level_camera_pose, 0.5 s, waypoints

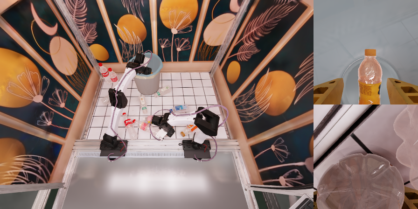R 53 929 312, 6 100 7, -76 0 65, 55. L -111 757 798, 25 73 63, 91 4 -41, 52. Camera 954, -2 86 51, 100 3 0
R513732328506600507424500565055 L472689449525573563591504459052

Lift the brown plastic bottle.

R514721327507600507424501566049 L471668445529564571591503460053
